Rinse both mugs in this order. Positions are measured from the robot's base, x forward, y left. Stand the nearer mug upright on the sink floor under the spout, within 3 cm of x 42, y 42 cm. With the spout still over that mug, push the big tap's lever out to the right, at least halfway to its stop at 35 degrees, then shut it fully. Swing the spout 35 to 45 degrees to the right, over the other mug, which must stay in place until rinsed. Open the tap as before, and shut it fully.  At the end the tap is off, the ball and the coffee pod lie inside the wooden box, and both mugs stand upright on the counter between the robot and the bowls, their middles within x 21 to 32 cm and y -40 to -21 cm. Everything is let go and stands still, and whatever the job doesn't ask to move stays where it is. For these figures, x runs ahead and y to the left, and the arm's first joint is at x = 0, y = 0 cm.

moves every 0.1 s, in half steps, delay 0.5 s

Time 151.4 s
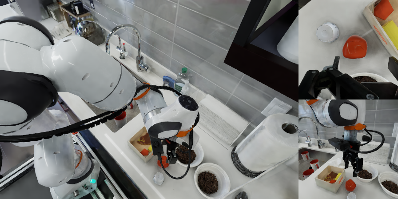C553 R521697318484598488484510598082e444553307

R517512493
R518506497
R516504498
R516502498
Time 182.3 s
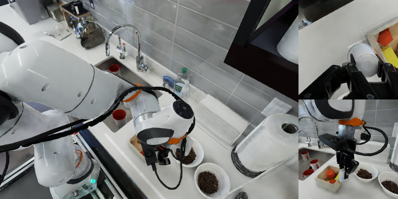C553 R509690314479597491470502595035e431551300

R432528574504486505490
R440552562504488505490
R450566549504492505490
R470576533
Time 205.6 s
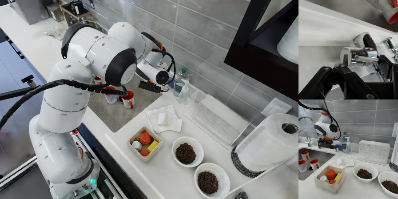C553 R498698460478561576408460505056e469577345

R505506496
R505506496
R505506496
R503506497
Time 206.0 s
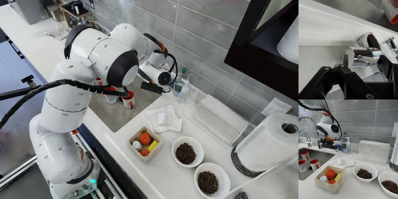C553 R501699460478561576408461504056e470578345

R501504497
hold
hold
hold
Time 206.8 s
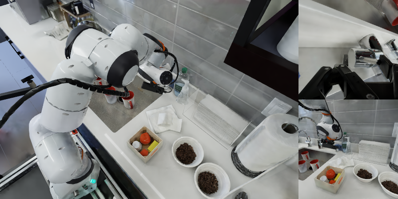C553 R502700459477562575408460505056e470578346

R471488503
R451478502
R443474503
R441470502
R447472497
R455474494499506498500
R463478493499506496500
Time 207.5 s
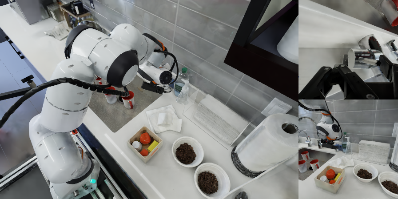C553 R501700459476562575408460504056e470578346

R463480493
R462480496
R458480497
R457480500
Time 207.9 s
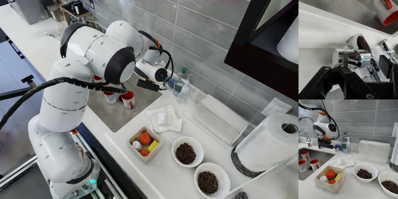C553 R493698462474562575409459502056e467577346

R453480501
R456482502
R460484503
R466486500
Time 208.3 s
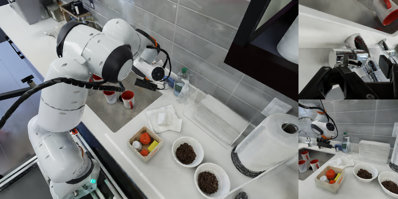C553 R492697462476562575409459505056e466575346

R470488499
R472490500
R472490500
R476490499
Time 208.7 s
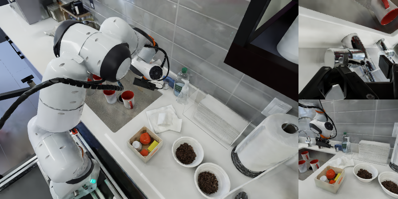C553 R489696462477563574409460505056e464574346

R482494498
R488496496
R488496496
R488496496
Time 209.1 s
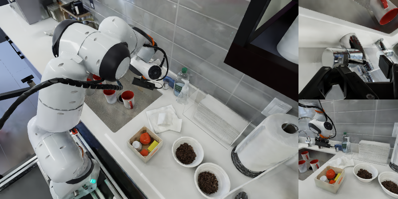C553 R488695463477562575409460505056e464574346

R489496498
R489498498
R489498498
R489498498
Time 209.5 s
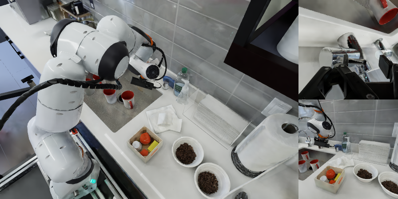C553 R487695463478563575408461506056e463573346

R489498498
R489498498
R489498500
R489498500
R489498500
R491498499
R491498499
R489498500
R504480473
R519460443
R521428417497504503505
R529400397491512504505
R514376394482522503511
R493362400475530503507
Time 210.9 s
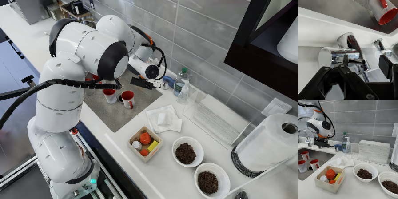C553 R487694462478563575408461506056e462572345

R474352416471532503509
R467350427468536500500
R470350450471536498505
R472350468473534497500
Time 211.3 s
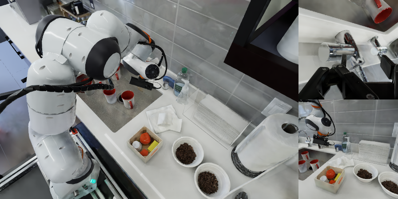C553 R487686455479563575409460508062e456566338

R478354487478532498500
R482356503480530499500
R478362515483528500500
R475364525484528502500
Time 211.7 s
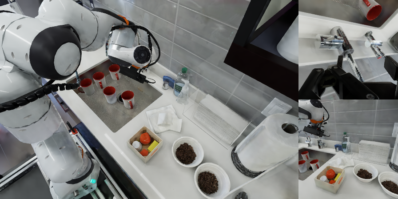C553 R480665446486572568411460523072e438555325

R472390532486526503500
R469414536486524503500
R465436537486522503500
R487458528490518502500
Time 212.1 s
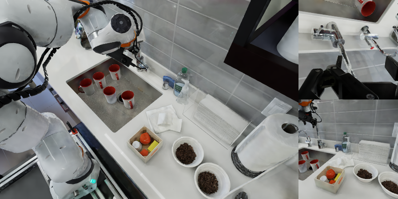C553 R472643446495579561415465538074e421552313

R484472530490516502500
R478484532490516502500
R469488536490516502500
R476502544493516503500
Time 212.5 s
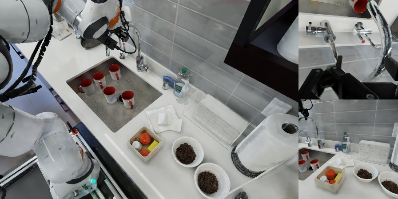C553 R461628450500583556418467548074e413552309

R489514549495514504500
R515528554497512503500
R534536560500508504500
R542540565501508504500
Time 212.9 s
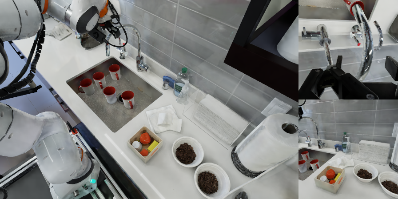C553 R451626454503585552421470553074e410553310

R543542567504506505500
R561530541506504504500
R576518513506502504500
R595504485508494499500
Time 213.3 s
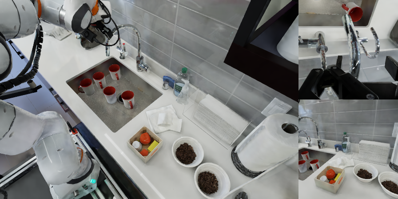C553 R444631457506587548423473558074e411553312

R602496465509488495500
R605490455509480490500
R604484447509474486500
R585482460508482486500
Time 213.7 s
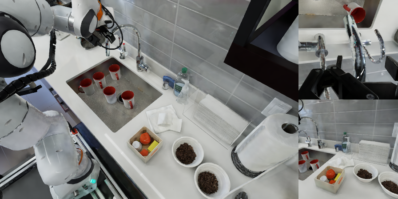C553 R446639461505588547423473558074e418553318

R588482462506484487500
R584484467506484487500
R582486468505484490500
R572486476503490492500
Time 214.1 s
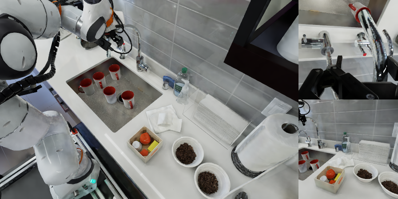C553 R455641456501587549418473550074e419553317

R567488480502492495500
R561488485502492495500
R559488486503492497500
R557488486503494497500
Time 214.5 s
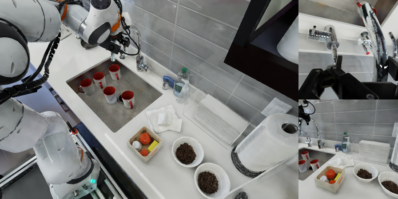C553 R463641451501586552411478539074e418552314

R555488487503496497500
R554488490503496497500
R554488490503496497500
R552488491502496499500
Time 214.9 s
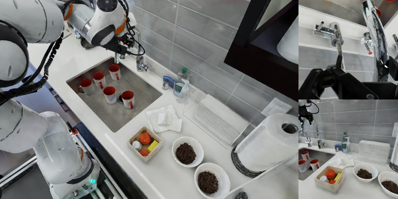C553 R468640448501585553407481532074e419552313

R548490492
R541490495
R535490497
R533490498
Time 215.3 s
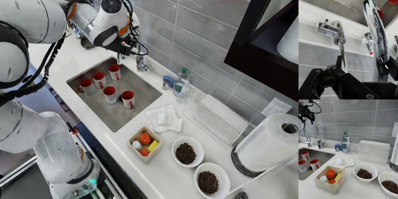C553 R471640447501585553406483528074e419552313

R532490498
R532490498
R530490501
R521490505
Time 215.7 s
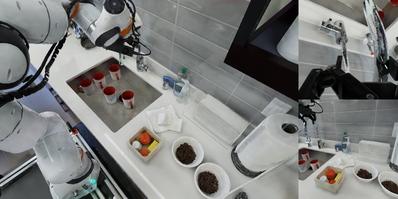C553 R473640446500584554405484526074e420552313

R512492508
R504496511
R502500510
R498502507
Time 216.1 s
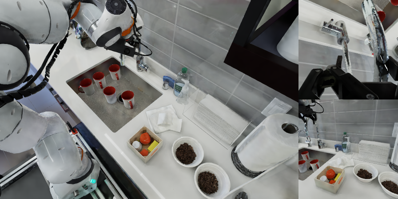C553 R475640445500585553405484527074e420552313

R497504503
R498504501
hold
hold
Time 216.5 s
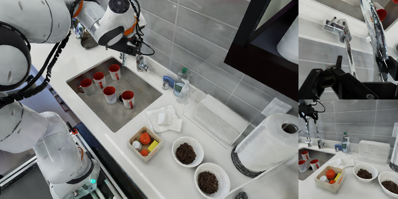C553 R478638445500584554405483527074e421552313

hold
hold
hold
hold
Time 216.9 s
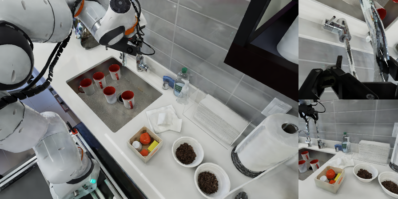C553 R478639446500584554405482527074e421552313

R492472484
R487444466
R498426439504498500500
R512416416508498503500
R534456416514496508500
R547504422514494509500
R552544435515494511500
R549572455515492511500
R545582472515492511500
R542586486515492511500
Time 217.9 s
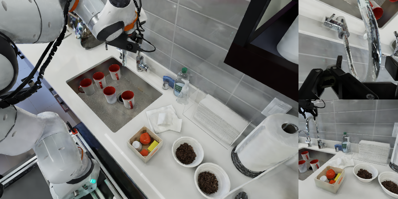C553 R479630441498583556405481525074e417552309

R537590501515492511493
R532592511514494509493
R528592517514494508495
R525592525514496508500
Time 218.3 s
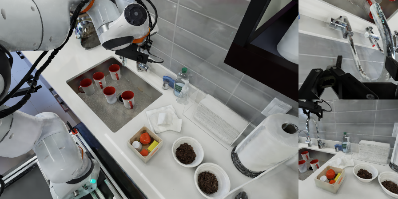C553 R487634432493578562405475520074e418552306

R526590533513496506495
R525588537513496506495
R522588545513496506494
R517588549510498505500
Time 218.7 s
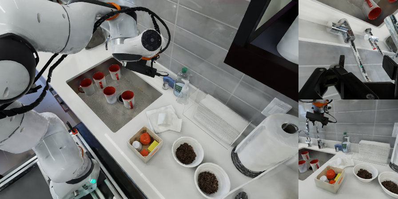C553 R492647431485572567406468514067e427552311

R514586553510498505500
R507584557508498503500
R503580563507500502500
R499574563
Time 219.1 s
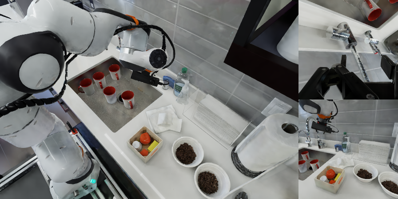C553 R493661434480567571407464509062e437553319

R502556551
R503546546
R503536540
R504532537
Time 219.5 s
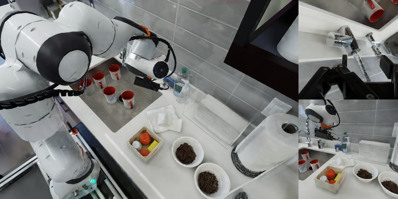C553 R493673440477563574408461505059e447558328

R502530532
R504526526
R505522524
R506518521
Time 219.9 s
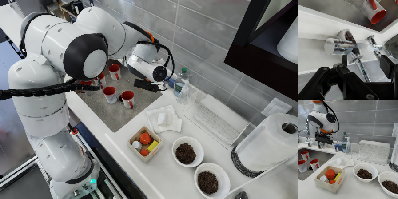C553 R491683448475562575409459503059e453563335

R505518519
R505518518
R507516517
R507512512
